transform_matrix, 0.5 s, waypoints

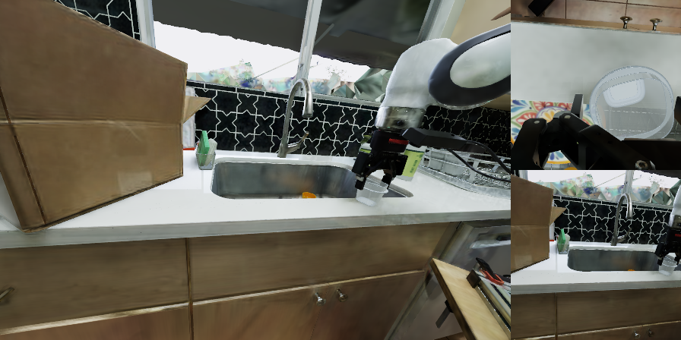R 110 406 44, 0 0 -100, -73 68 0, 88. Camera -431 472 212, 81 49 -33, 55 -83 10
matrix: -0.680 -0.733 0.001 0.110 -0.733 0.680 0.000 0.406 -0.001 -0.001 -1.000 0.044; gripper: 0.088

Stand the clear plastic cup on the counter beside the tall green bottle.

gripper: 0.035
